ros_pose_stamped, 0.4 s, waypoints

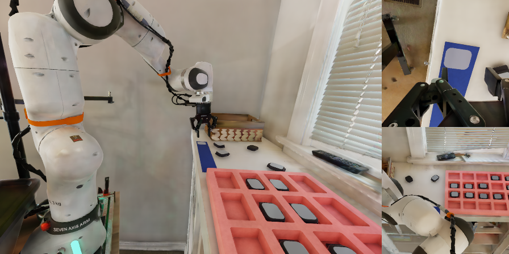R 510 181 49, 8 -6 -100, 98 -17 8, 55. Camera 150 -474 286, 39 89 -26, 92 -38 7
pose: {position: {x: 0.5097, y: 0.1807, z: 0.0490}, orientation: {x: 0.763, y: 0.644, z: 0.009, w: 0.048}}
gripper: {position: 0.0549}

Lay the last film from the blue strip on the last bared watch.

pose: {position: {x: 0.5088, y: 0.1899, z: 0.0115}, orientation: {x: 0.822, y: 0.569, z: 0.000, w: 0.000}}
gripper: {position: 0.0544}
